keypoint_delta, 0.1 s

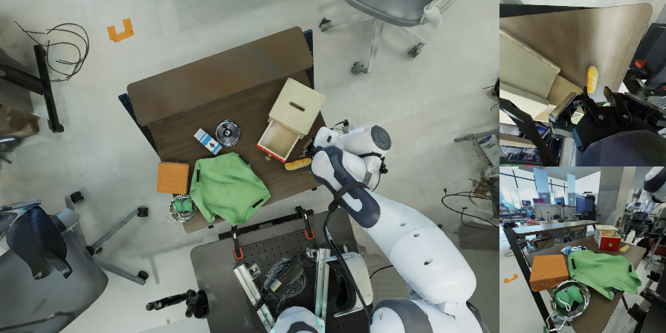R 199 1061 82, -38 92 -11, 26 -1 -96, 46. Camera 1126, 0 100 6, 100 0 0

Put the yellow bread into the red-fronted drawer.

R489534499503502508505503499
